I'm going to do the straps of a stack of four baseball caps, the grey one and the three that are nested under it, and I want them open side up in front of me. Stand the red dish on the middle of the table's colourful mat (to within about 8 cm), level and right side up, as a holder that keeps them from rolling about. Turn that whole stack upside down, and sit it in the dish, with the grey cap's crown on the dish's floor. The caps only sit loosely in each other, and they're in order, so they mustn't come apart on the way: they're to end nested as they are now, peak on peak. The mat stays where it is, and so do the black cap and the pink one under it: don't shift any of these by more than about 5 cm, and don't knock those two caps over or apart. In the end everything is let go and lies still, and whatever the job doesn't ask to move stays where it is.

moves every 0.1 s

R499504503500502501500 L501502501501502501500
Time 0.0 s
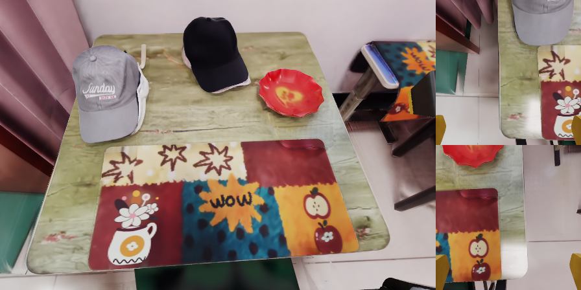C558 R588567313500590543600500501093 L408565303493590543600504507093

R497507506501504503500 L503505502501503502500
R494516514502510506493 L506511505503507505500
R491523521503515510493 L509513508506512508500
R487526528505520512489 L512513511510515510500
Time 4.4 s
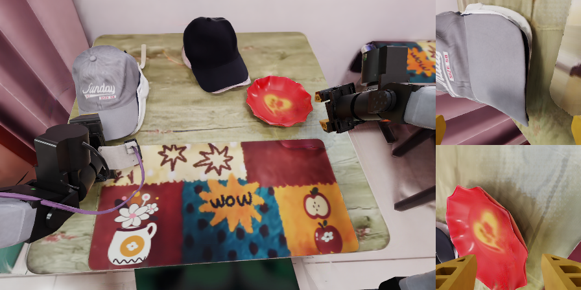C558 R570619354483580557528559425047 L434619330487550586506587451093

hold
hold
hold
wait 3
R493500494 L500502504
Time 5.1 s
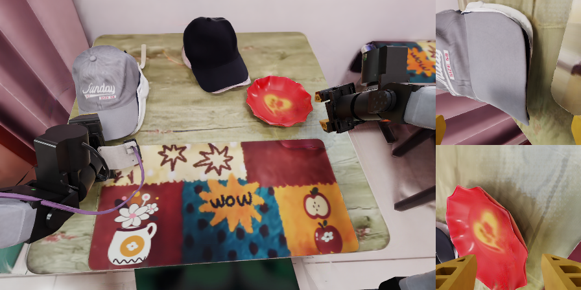C558 R570619353483580557528559424047 L434619330486549586505587451093

R486500488500499501500 L499504508
R475499481501497501500 L498507517500499500500
R469491479504496501500 L499506525
R477481487507498501500 L501499533503500498500
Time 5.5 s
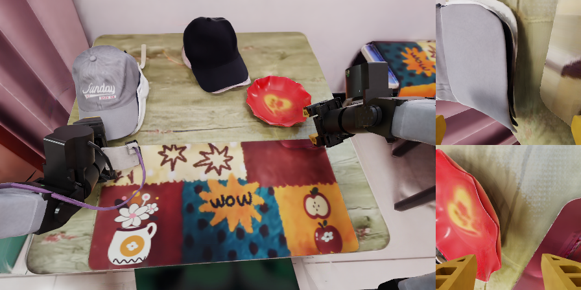C558 R561625345479584551532555423047 L432625332484552584505585448093

R500500500500500500500 L500500500500500500500
R500500500500500500500 L500500500
L501501491
R497496500 L501501494
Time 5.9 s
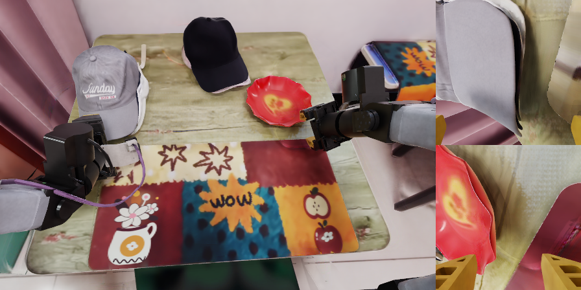C558 R561626344478584550532554422047 L431624333483551584506586449092

R499495501 L502501495
R499495501 L502501495
R498495503 L503498498499501500500
R497494506 L504495501500501499500
R496494509502501499500 L505493504501501499500
R496494511 L505491507
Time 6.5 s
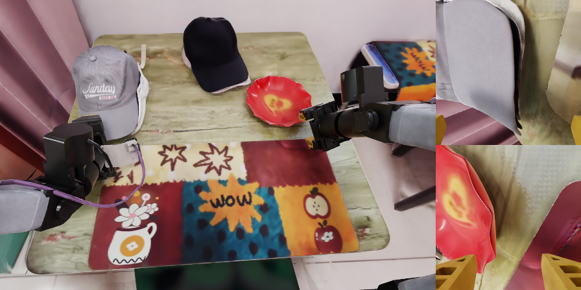C558 R560626344478584550532554423047 L431624333483551584506586449092

R496493512503501500500 L505490508502501499500
R498492515504502499500 L505491510
R498490517504503499500 L505493512
R498490518505503499500 L505493512
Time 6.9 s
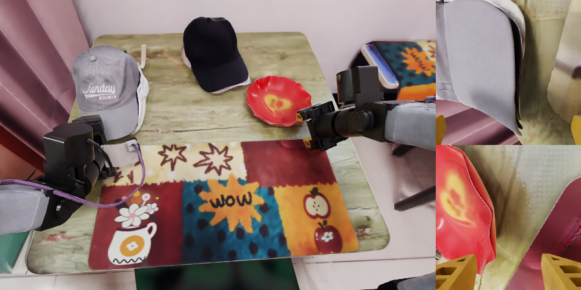C558 R559627345478584549533554422047 L431624333483551584506586449092

R498489519505503499500 L506494514501502499500
R499489518505503499500 L506497514
R500489517504503499500 L506497513
R500490515504502499500 L507498511
